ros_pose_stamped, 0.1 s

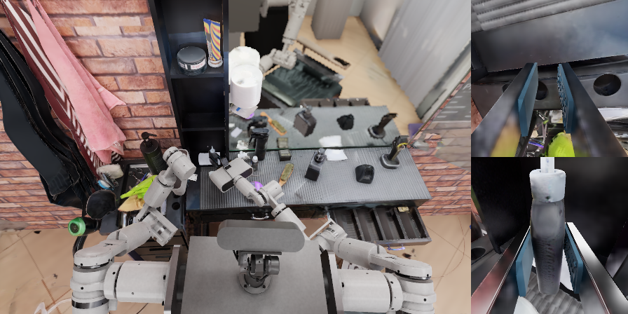R 580 151 108, 76 60 -26, 62 -78 0, 22. L 460 265 78, 19 -1 -98, -98 8 -19, 16. Camera -128 48 1168, 56 1 -83, 3 -100 2
right_pose: {position: {x: 0.5795, y: 0.1507, z: 0.1079}, orientation: {x: -0.749, y: -0.261, z: -0.575, w: 0.201}}
right_gripper: {position: 0.0221}
left_pose: {position: {x: 0.4599, y: 0.2646, z: 0.0777}, orientation: {x: -0.673, y: 0.733, z: -0.070, w: 0.066}}
left_gripper: {position: 0.0164}

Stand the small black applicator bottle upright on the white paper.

right_pose: {position: {x: 0.5831, y: 0.1524, z: 0.1063}, orientation: {x: -0.748, y: -0.262, z: -0.576, w: 0.201}}
right_gripper: {position: 0.0108}
left_pose: {position: {x: 0.4599, y: 0.2646, z: 0.0776}, orientation: {x: -0.673, y: 0.733, z: -0.071, w: 0.067}}
left_gripper: {position: 0.0157}
